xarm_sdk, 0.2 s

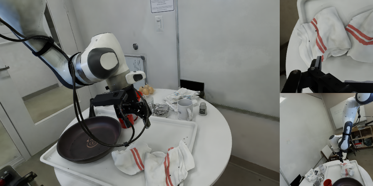R 516 -175 189, -3 -26 -96, -6 96 -26, 89. Camera 139 -517 585, 69 57 -45, 57 -81 -14
arm.set_servo_cartesian([516.2, -175.3, 189.3, -164.9, -2.4, -177.1])
arm.set_gripper_position(850)

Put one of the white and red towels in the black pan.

arm.set_servo_cartesian([562.4, -225.3, 146.4, -161.4, -0.4, -177.2])
